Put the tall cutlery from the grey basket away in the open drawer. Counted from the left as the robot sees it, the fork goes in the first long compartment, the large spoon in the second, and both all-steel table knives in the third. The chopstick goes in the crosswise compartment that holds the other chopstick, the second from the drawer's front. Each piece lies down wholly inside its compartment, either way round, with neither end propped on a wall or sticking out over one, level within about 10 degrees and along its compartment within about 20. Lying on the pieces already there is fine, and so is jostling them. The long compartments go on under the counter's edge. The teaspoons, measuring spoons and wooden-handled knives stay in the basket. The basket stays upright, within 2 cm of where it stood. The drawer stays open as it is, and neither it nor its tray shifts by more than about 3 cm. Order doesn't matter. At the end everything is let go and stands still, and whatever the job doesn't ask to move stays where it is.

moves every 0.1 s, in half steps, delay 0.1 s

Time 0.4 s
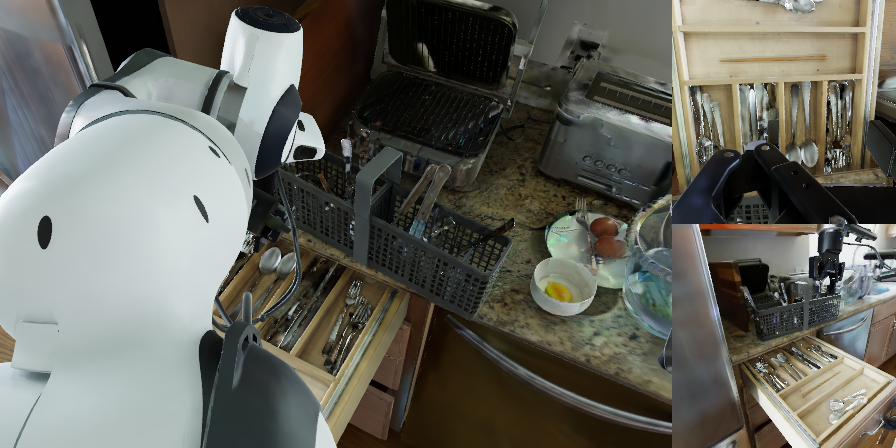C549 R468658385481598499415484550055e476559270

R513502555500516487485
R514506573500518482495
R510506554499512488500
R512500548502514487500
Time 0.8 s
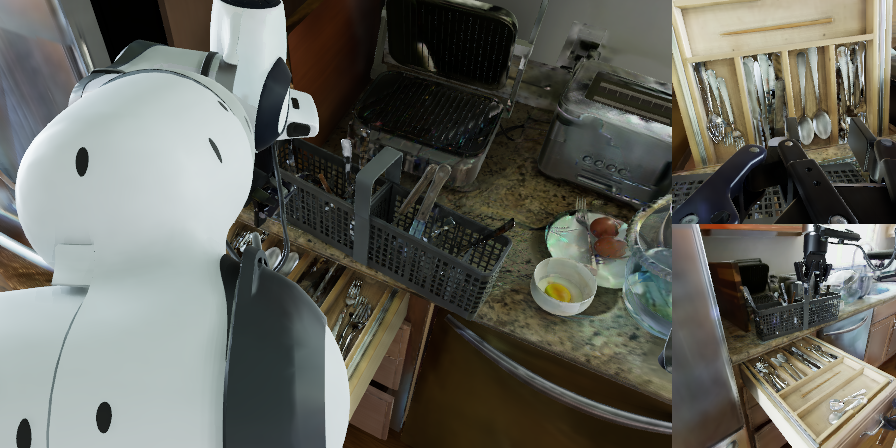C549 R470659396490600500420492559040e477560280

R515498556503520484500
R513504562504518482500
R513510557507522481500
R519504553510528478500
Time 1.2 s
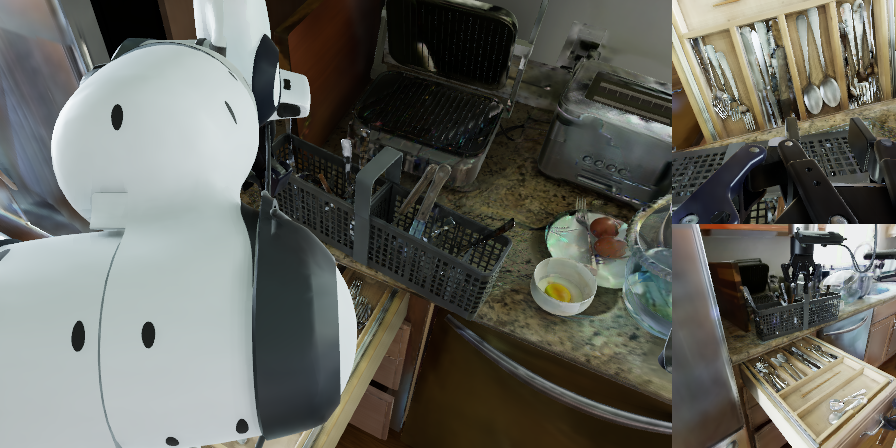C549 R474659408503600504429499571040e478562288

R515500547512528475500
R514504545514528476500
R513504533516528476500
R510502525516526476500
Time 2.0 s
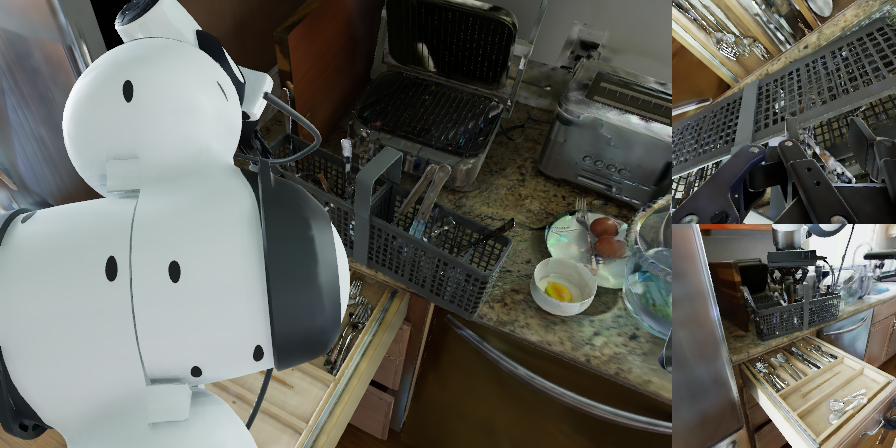C549 R479660419541589518464498593040e477564296

R509500504519524478500
R511502501520524476500
R508502502520526476500
R506500501520526476500
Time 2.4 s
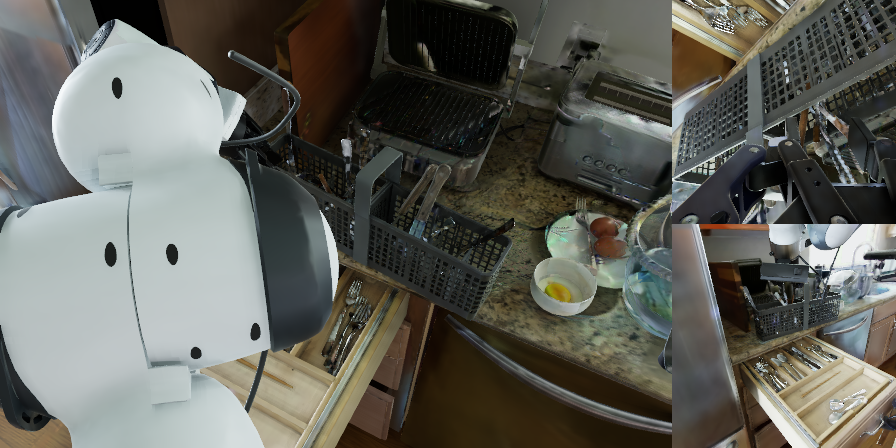C549 R481660419559578521481487597040e475565299

R510498503520524476500
R510498503520524476500
R508502502519526478500
R507500503519526478500
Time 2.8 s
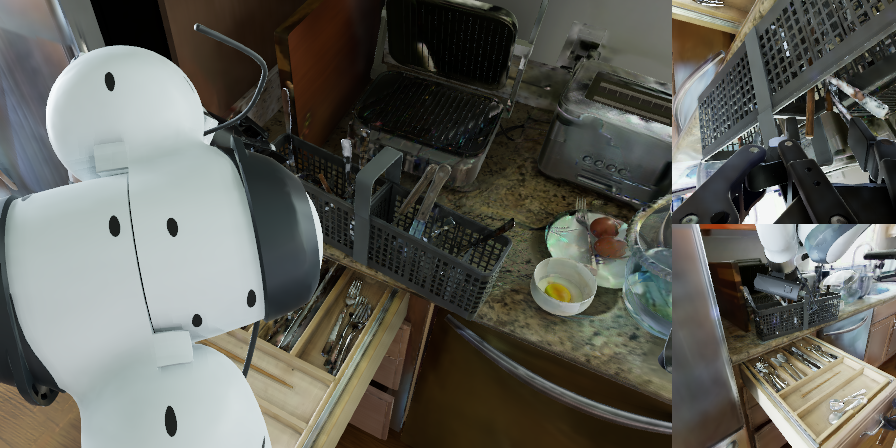C549 R483661419575564519497475597040e473568305

R513502504513518482500
R513506504508512488500
R516506503505510494500
R513504504505508494500
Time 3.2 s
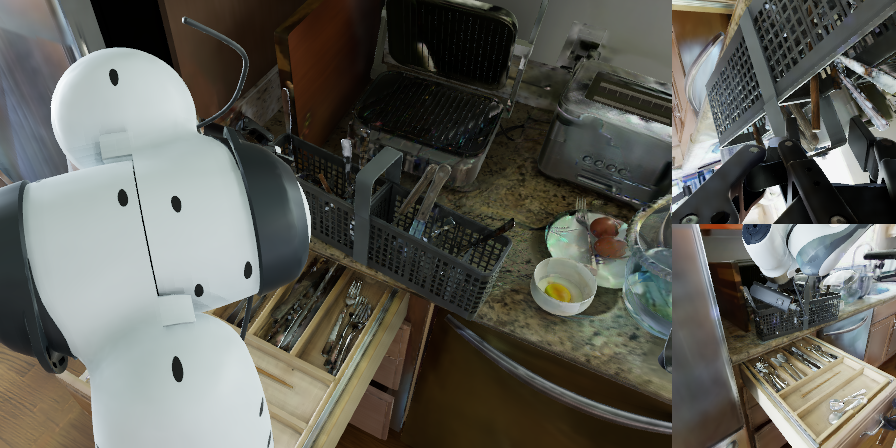C549 R486662420582555515505468594040e471571311

R510506503506508492500
R513506502506508492500
R508504502504506495500
R504500502
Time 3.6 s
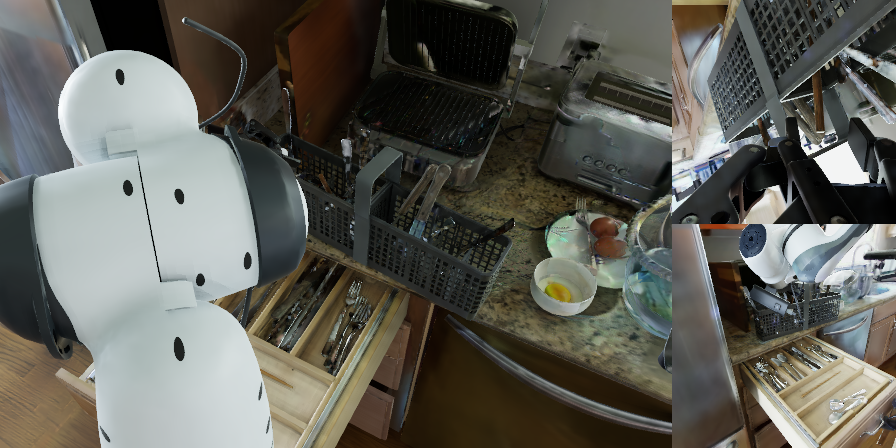C549 R488663420585551512508464593040e471573314

R500496500
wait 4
R520510505498500499500
R536518508
R538524514498502499500
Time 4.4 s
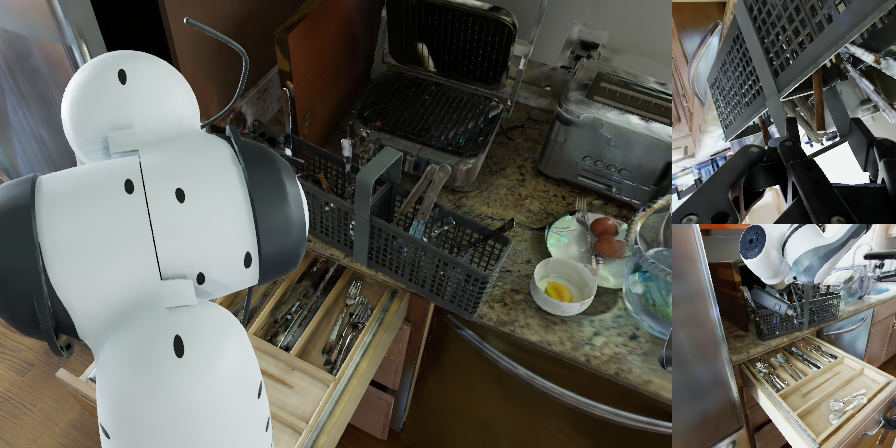C549 R492664420586550511509464593040e471573315

R523518511
R514510507
R515508505
R518510504
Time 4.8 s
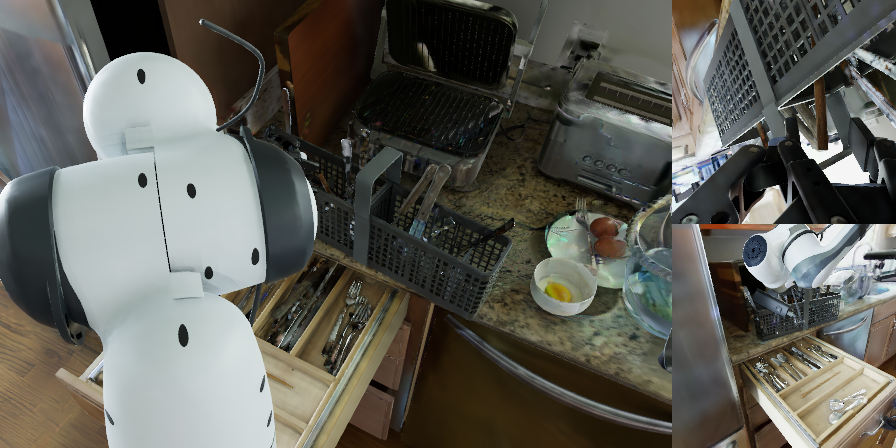C549 R496667422586550510509465593040e472575317

R513510504
R509508504
R509508504
R511510505
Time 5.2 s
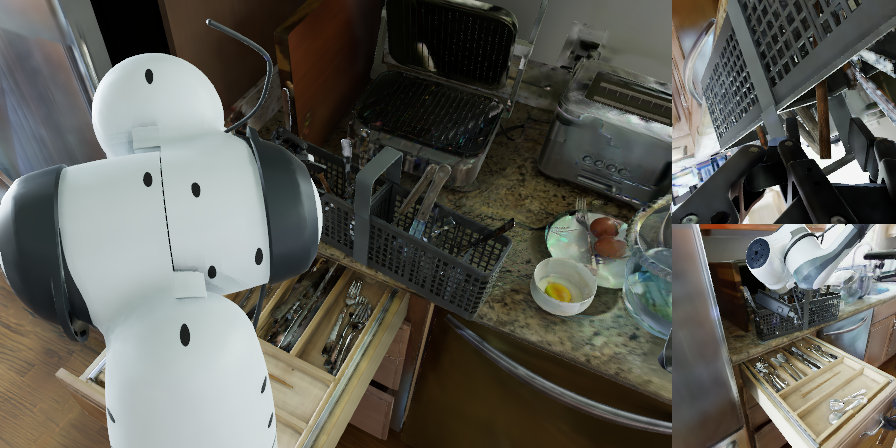C549 R498668422586550510509465593040e473575317

R509508504
R505506503500500500460
R504502502500500500460
R501502503500500500464
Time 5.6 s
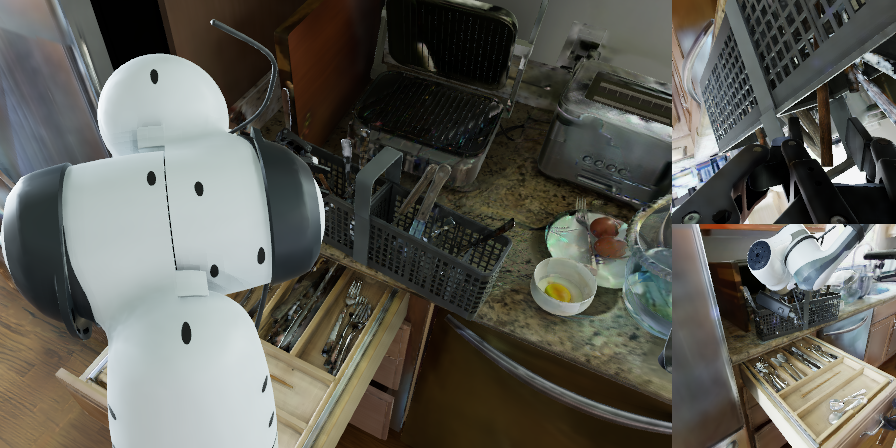C549 R500669422586550510509465593027e473575317

R501502503500500500473
R501502503500498500483
R501502503500498500492
R499502502500500500492
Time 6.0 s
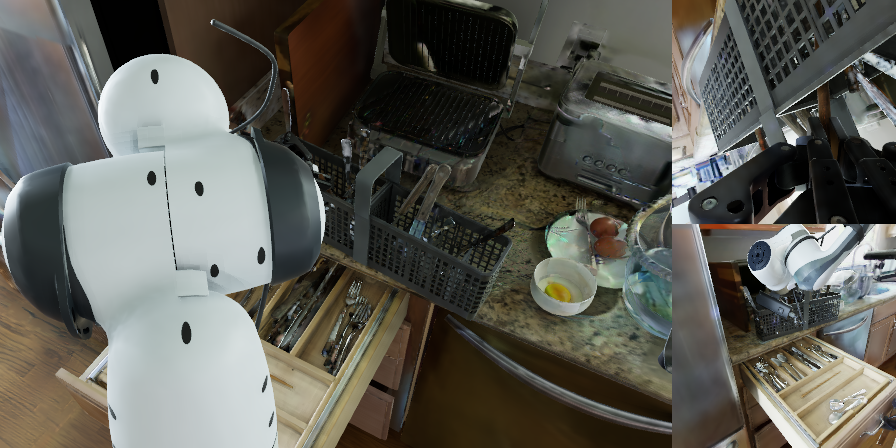C549 R500669423586550511509465593008e473575317

R500500500500500500492
hold
R494468490
R488436483
R483416476
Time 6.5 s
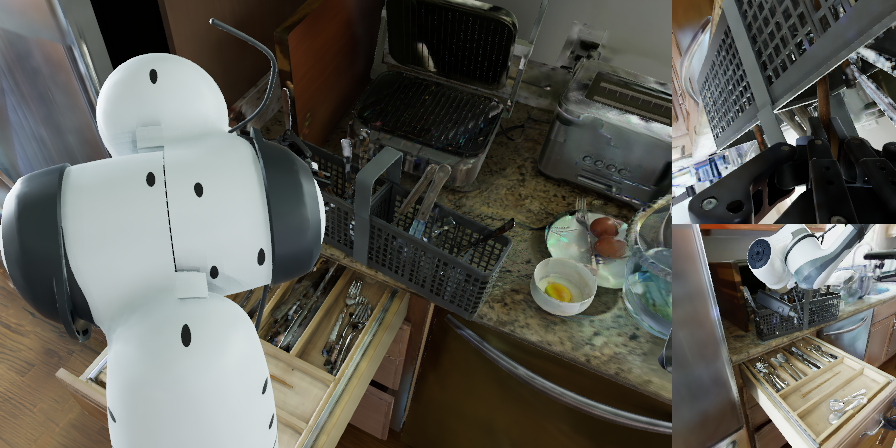C549 R499663422586550511509465593008e473573314

R483424476
R486432478
R486428478
R486422478
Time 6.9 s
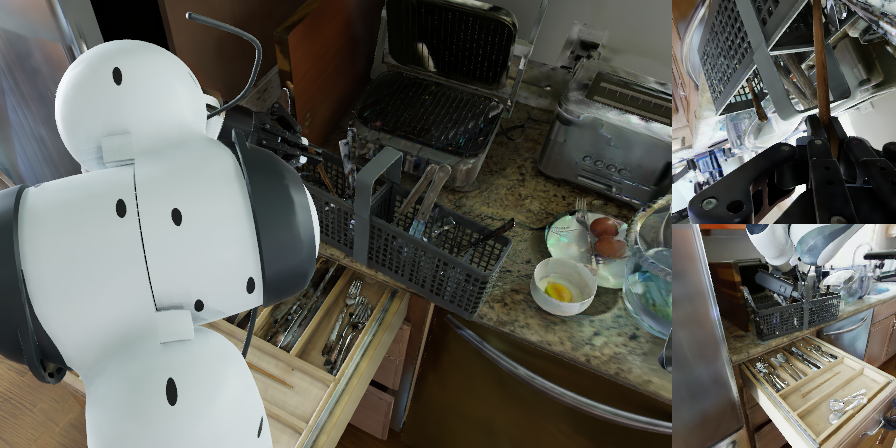C549 R496647417586550511509465593008e473568305

R486420478
R489414481
R490408484
R494446490
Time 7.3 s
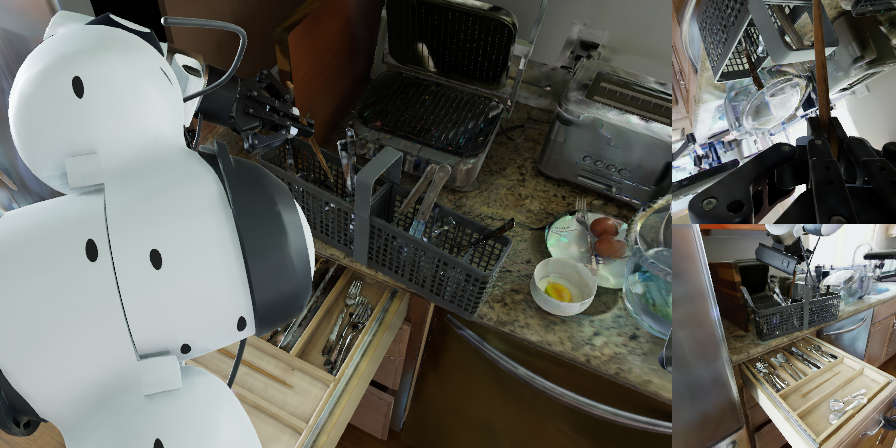C549 R493628414586550511508464593008e472565298

R497488496
R502512501
hold
hold
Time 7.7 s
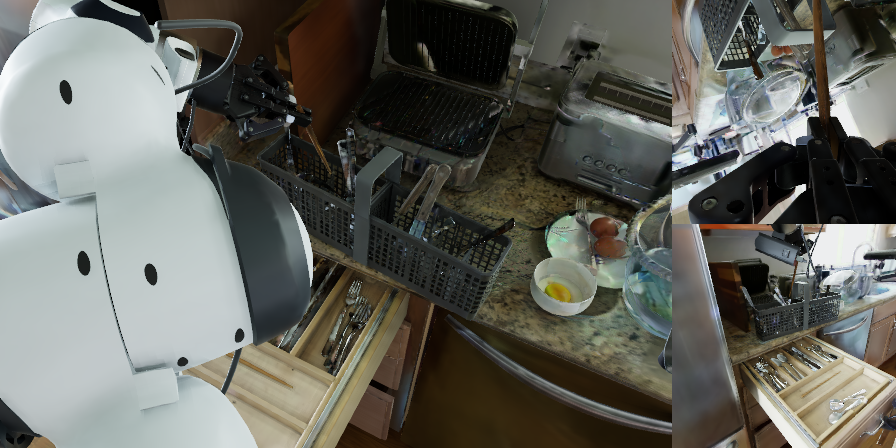C549 R493627413586550511509465593008e472564296

hold
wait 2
R492506494487492505492
R486510489472484507492
R484510483467482509492
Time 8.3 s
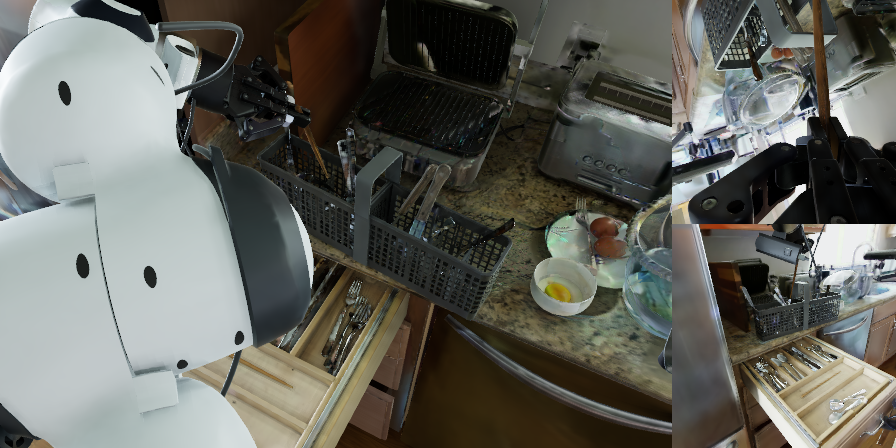C549 R491628412584553511503475597008e472564295

R484510483468482507492
R483514485468482507492
R483512485468482507492
R483512485469482509492
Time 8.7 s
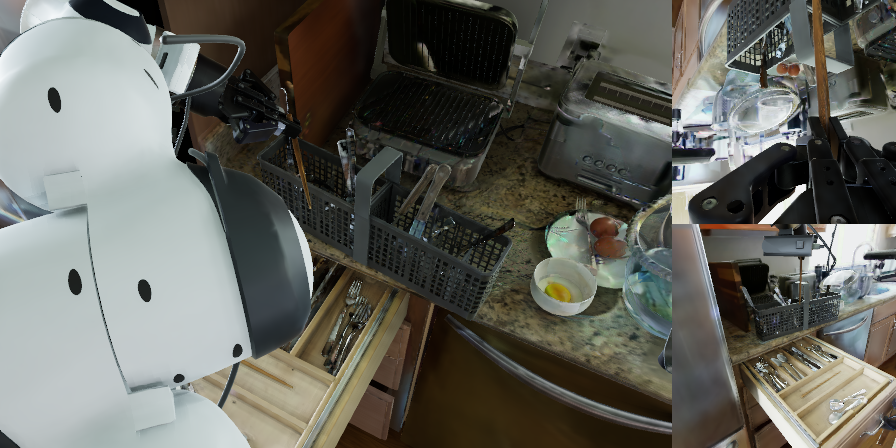C549 R488630409580559508490500599008e472563293

R483510485469482509492
R483514485467482509492
R485518486468480507492
R482522487468480507492
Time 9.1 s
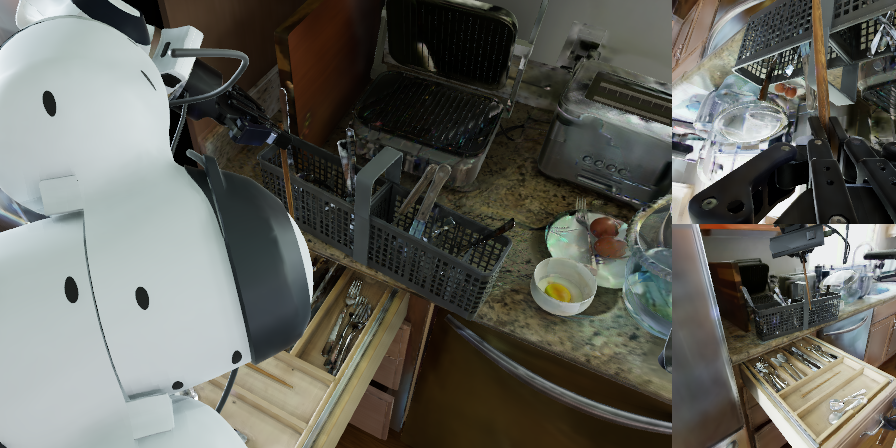C549 R485633406575566504474523594008e472563293

R480524486470480508492
R480528486470480508492
R480530486470478508492
R480536486470478508492
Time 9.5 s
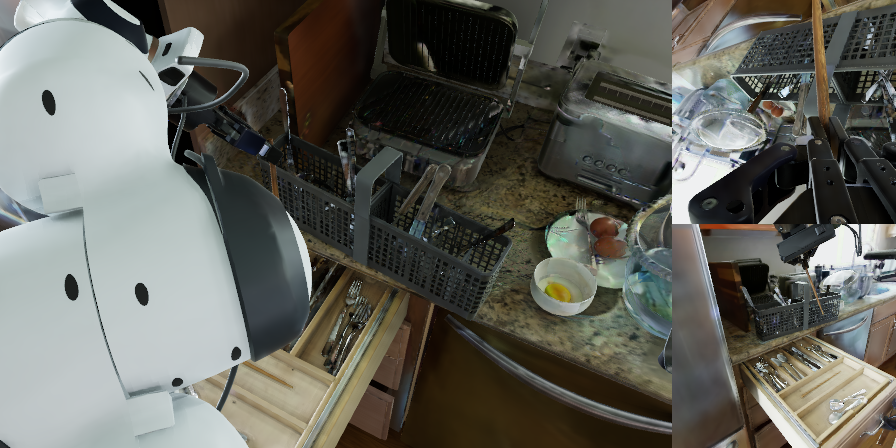C549 R480639403571570500458542580008e472563293

R477538487472478509492
R477544487472476509492
R477546487472476507492
R478550485474476508492
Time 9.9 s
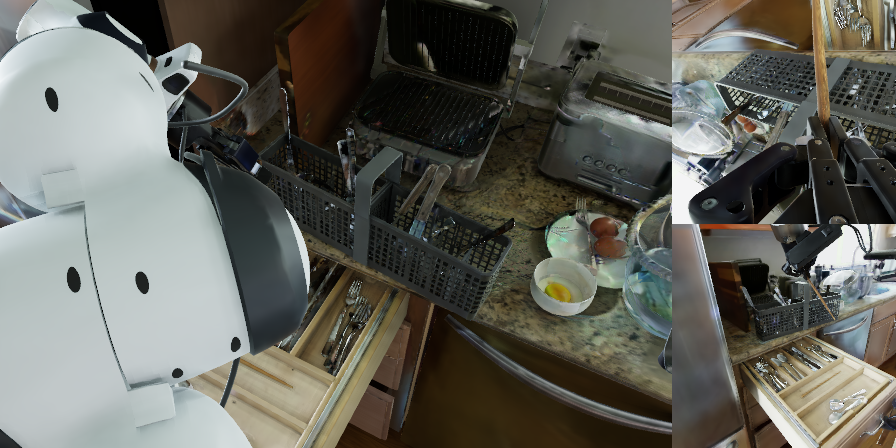C549 R476648400568574497442555560008e472563294

R476552486473474509492
R476554486473474509492
R476556486474474508492
R475560488476474508492
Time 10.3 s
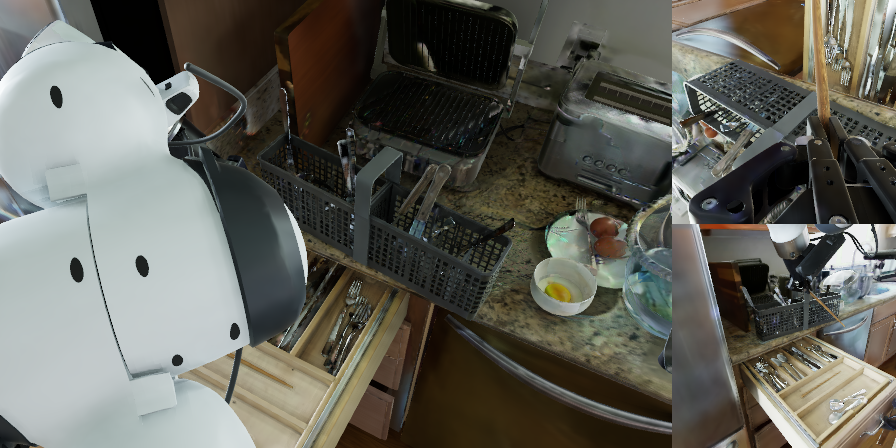C549 R471659397564577495429561535008e471564296

R476560486475474510492
R476558486475474510492
R475560488474474508492
R475560488474474508492
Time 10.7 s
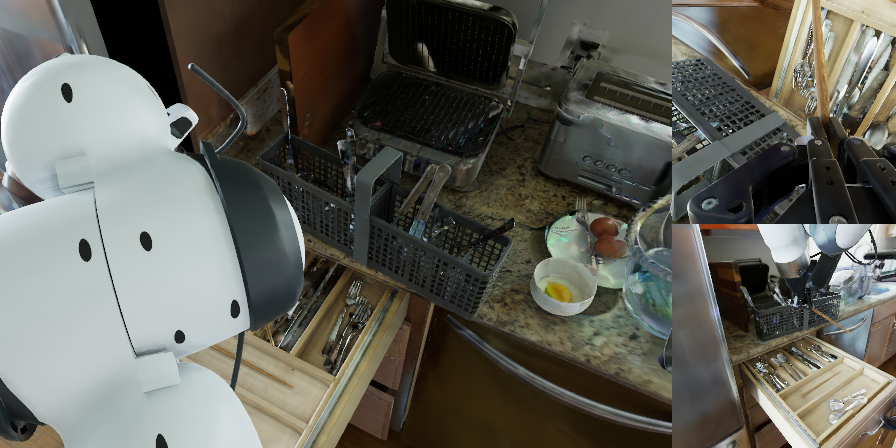C549 R466672394560580493421560507008e471566300

R473560487475474510492
R476558486475474510492
R476558484474474508492
R475560488474474508492
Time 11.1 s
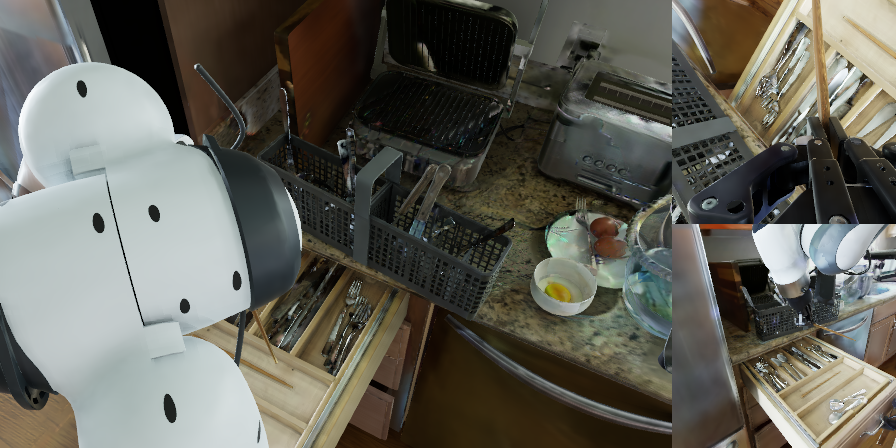C549 R461685390557582489418554479008e470568306

R474560490475474510492
R475558488475474510492
R476558486473474509492
R473560487473474509492
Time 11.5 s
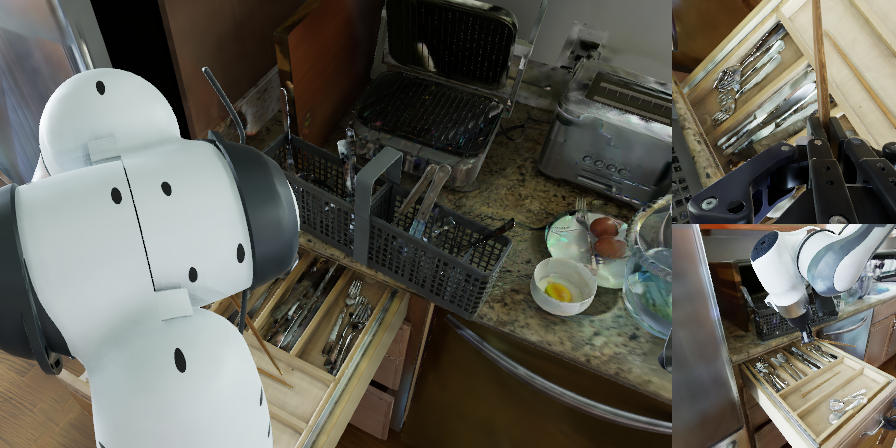C549 R455698387554583484422542453008e469573313

R474558490475474510492
R475558488476474508492
R476558486474474508492
R474560490474474508492
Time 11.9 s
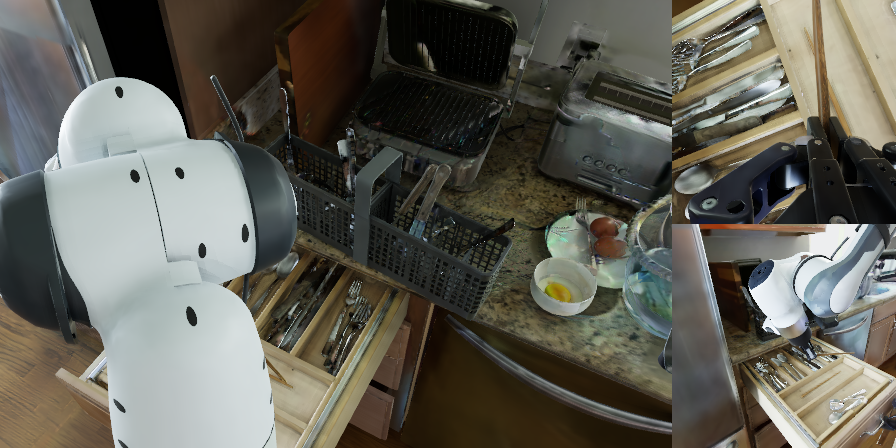C549 R450711384552583479432525431008e468579321

R476558491474474508492
R477558489474472508492
R477558489476474508492
R485536495487486505492
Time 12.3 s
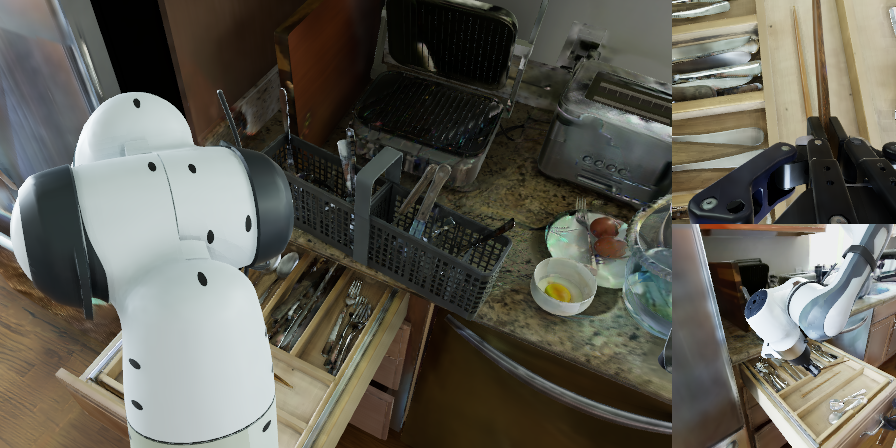C549 R445724381552582474447506415008e467586329

R491530500492492503492
R493528501493492501492
R493538497493494501492
R496528500
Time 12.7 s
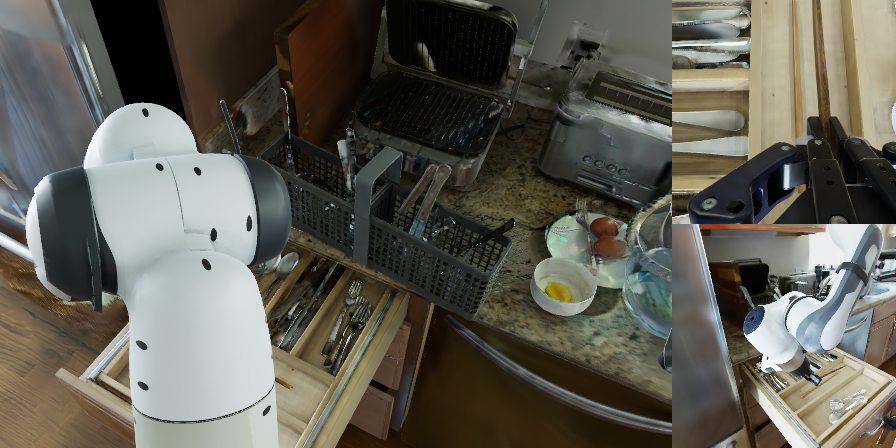C549 R443731380552581472452501412008e466591333

R498516504
R498514504
R497520501
R499518502
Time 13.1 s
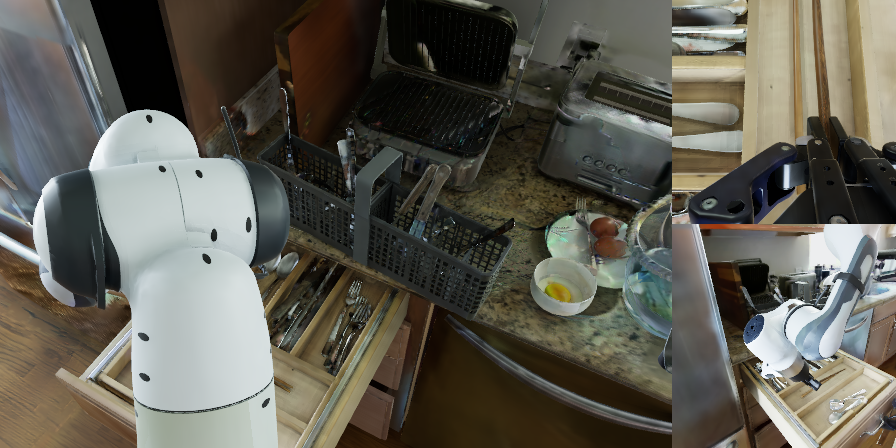C549 R443734380552581472452500412008e465594335

R499514502
R499514502
R497518501
R499512502
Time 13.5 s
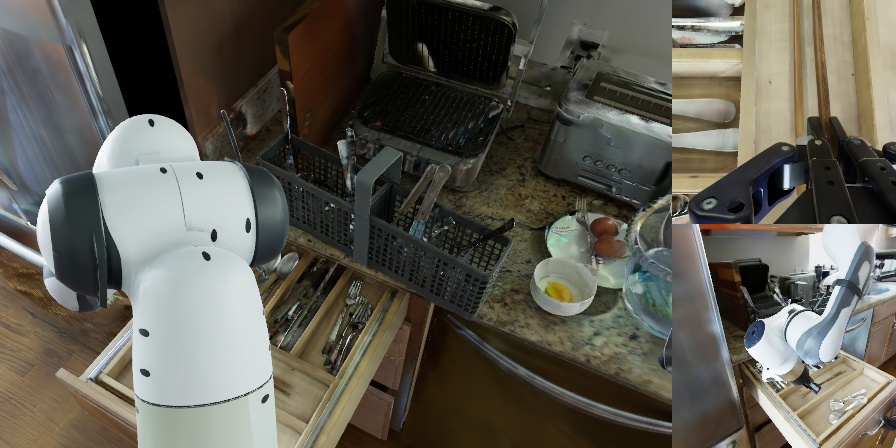C549 R443737380552581472452500412008e465596336

R498504504
hold
hold
hold
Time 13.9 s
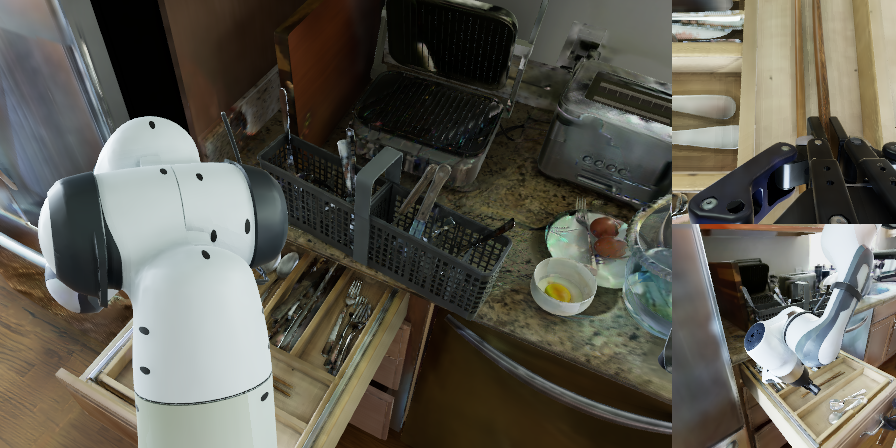C549 R443737380552581472452500412008e465597336

hold
R500498500500498500515
R500498500500498500515
R500496500500500500514
R501494498500500500505
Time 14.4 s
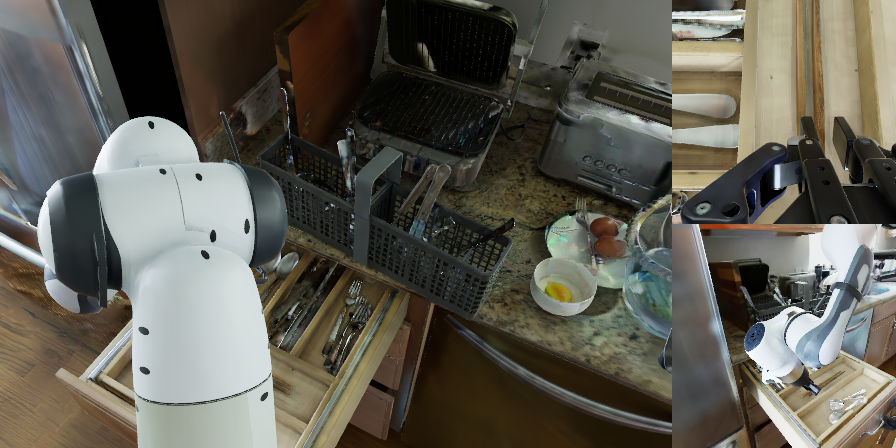C549 R443737381552581473453501412024e465595335

R503448499504508500500
R505402498509514500500
R535386501514522498514
R561410498518528495514
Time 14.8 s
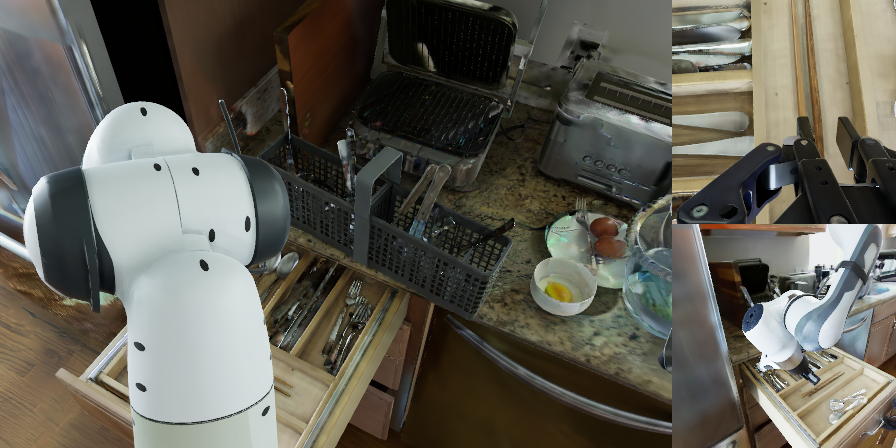C549 R446720381551582473444508418026e467587329

R579442502520530496511
R579442507522528495500
R576436503523528493500
R574438502520530494500
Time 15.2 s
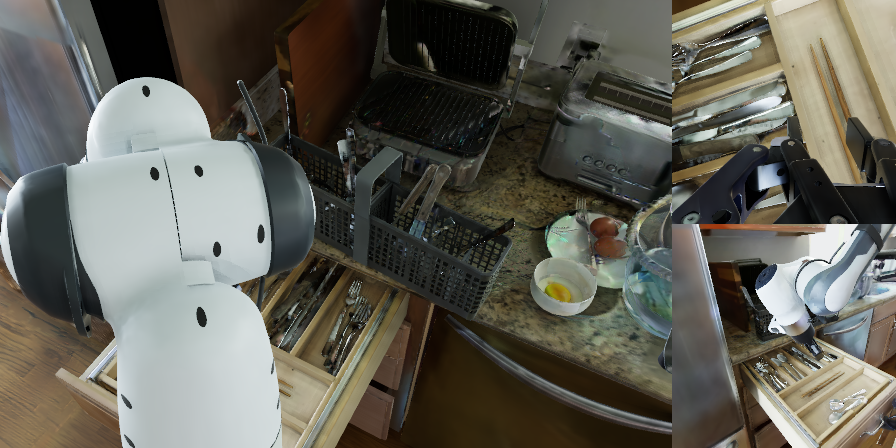C549 R463706383549584475428524435038e473575317

R578442504520530494500
R579440507520530494500
R577440506523528493500
R575438505523528493500
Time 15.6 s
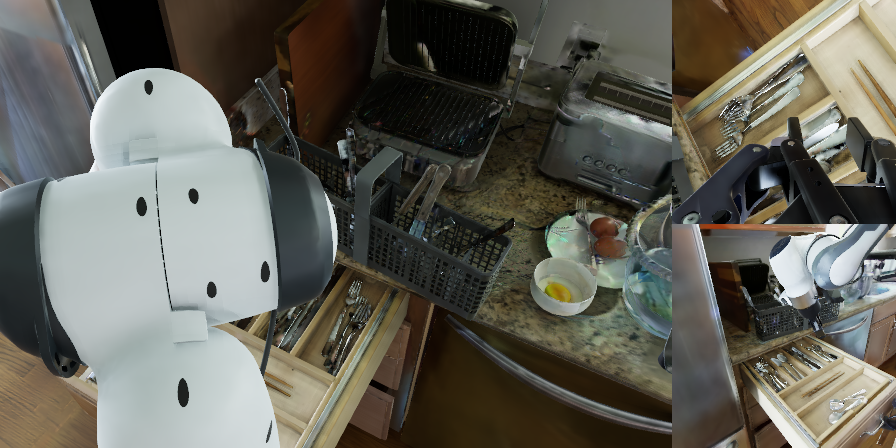C549 R480693385548585478416536459038e476568305

R578440504520528494500
R579440507520528494500
R579440507523530493500
R577440506523530493500
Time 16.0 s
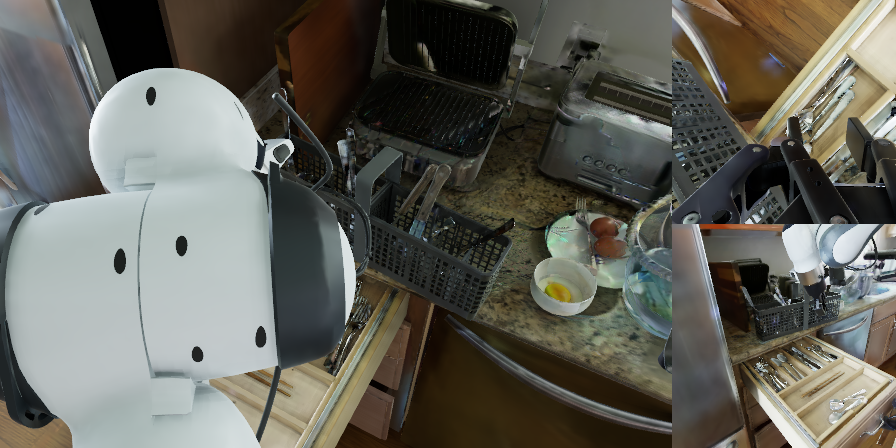C549 R497679386548586481412546486038e478563295

R577444506521528493500
R578446509520528494500
R573454510522528495500
R568458511524528496500
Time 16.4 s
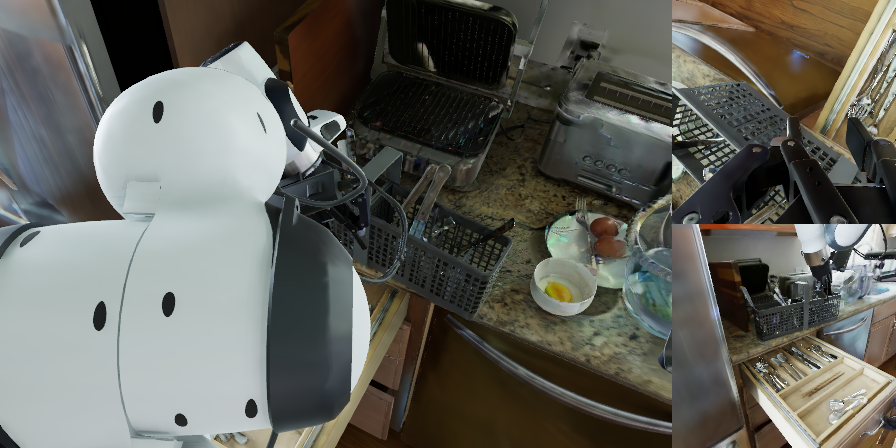C549 R514667388547587484414549514038e480561288

R563468508523528498500
R562472510522530500500
R559478511524530501500
R555480511524528501500
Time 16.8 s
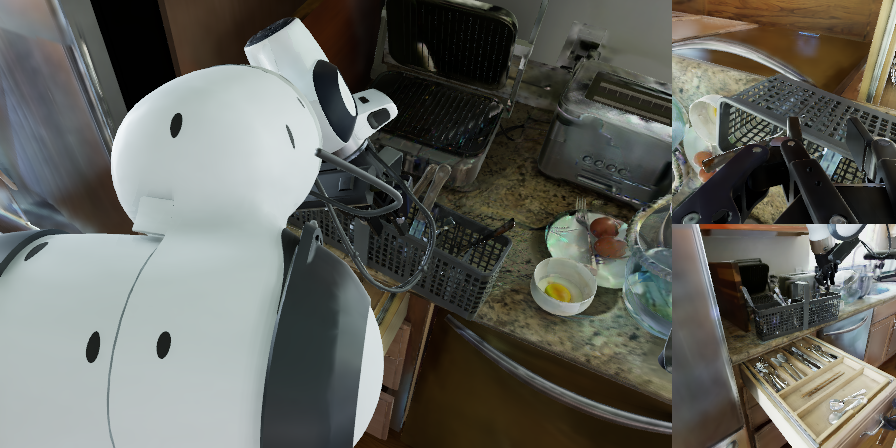C549 R528661390545588489422545542038e481561285

R551486509523526502500
R551488509523528502500
R550492511525528503500
R548494512525526503500
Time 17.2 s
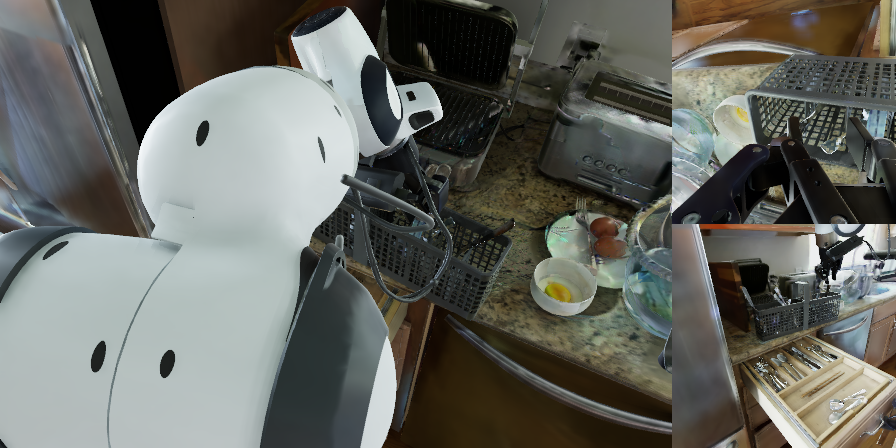C549 R539658392543590496433535566038e483561284

R547498509525526503500
R547500509525528503500
R546500511527528504500
R548500512526526506500
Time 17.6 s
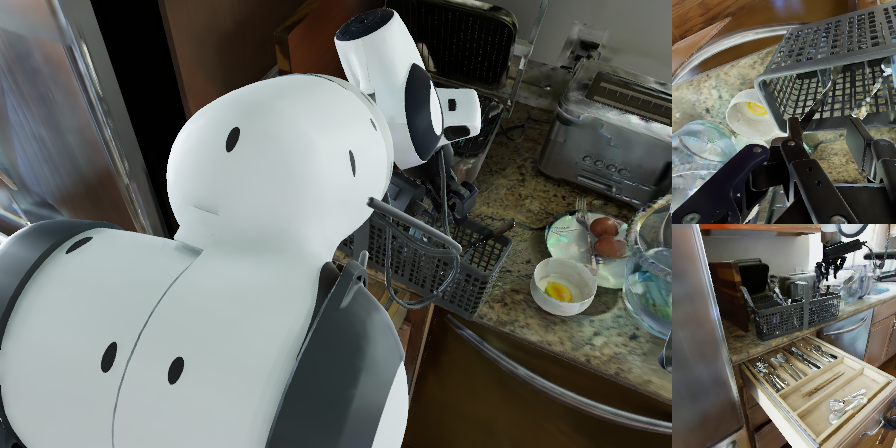C549 R550657394541591505449518584038e485561283

R548500512524526505500
R546500511525528503500
R542502514523526502500
R538506509521522503500
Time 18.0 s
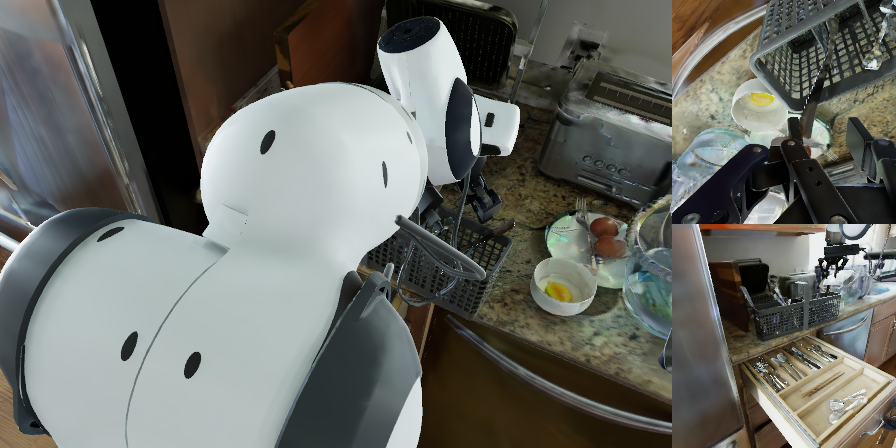C549 R560657396540591513468501595038e487561284

R527506509514516502500
R519510507511512501500
R513514506509510500500
R513516504507508499500
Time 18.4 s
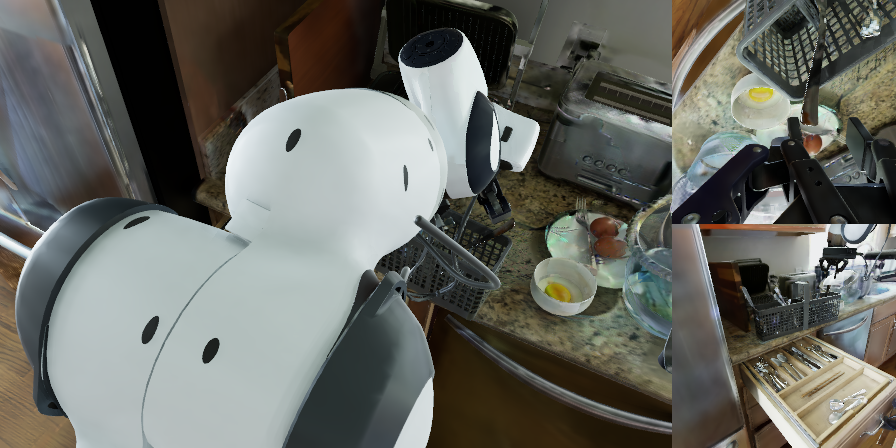C549 R564659397540590517478492597038e488561286

R512512503507508499500
R511508505507506499500
R511510505504506500500
R512514503504506500500
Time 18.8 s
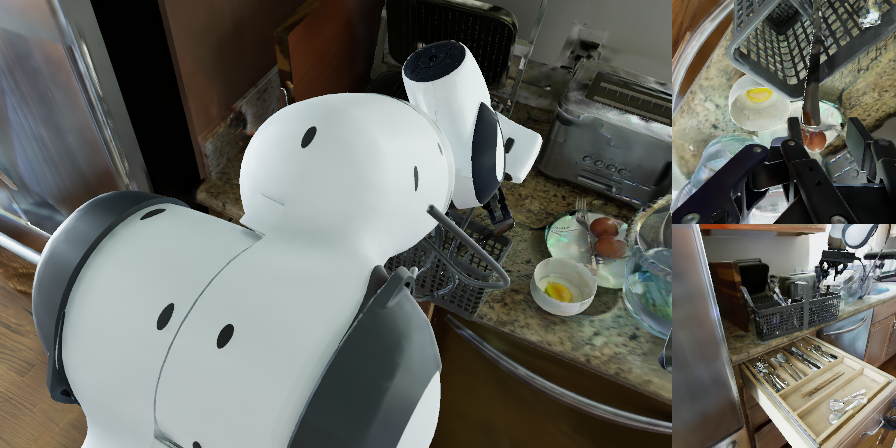C549 R566661398541589518484487598038e489562287

R509508504504506500500
R504504502
hold
hold
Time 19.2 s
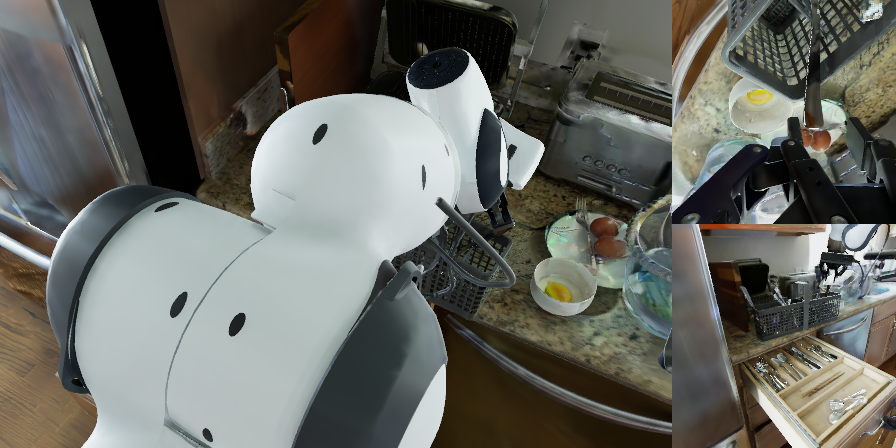C549 R567662398542589519486486598038e491562289

hold
R509518504
R519534507
R523540509
R518524509501500498500
